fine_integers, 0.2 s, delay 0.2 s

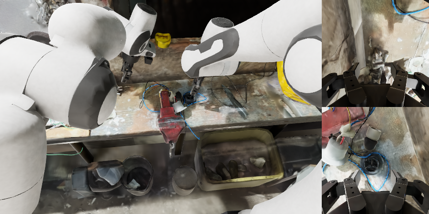R 557 -174 87, 3 12 -99, 96 -29 -1, 58. L 627 136 105, -2 37 -93, -100 -6 0, 57. Camera -6 0 799, 54 -3 -84, -5 -100 0
55701,-17427,8662,-24557,-18197,-1465,5776,62716,13594,10500,-20784,19597,3986,5714

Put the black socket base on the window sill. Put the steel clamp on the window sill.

54384,-16968,8918,-24540,-18188,-1636,5793,61812,14226,9803,-21101,19207,4136,5740
